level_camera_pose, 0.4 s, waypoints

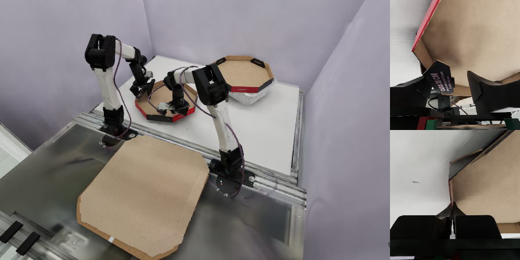R -59 705 749, -4 100 -5, -60 2 80, 1. L -306 703 898, 16 99 -7, 97 -16 -16, 76. Camera 735, 0 74 67, 100 0 0
R485676437496600495440502580001 L423676475516599493597484484076

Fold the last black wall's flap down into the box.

R487679437502600498441502581000 L424672476499600498599501487065
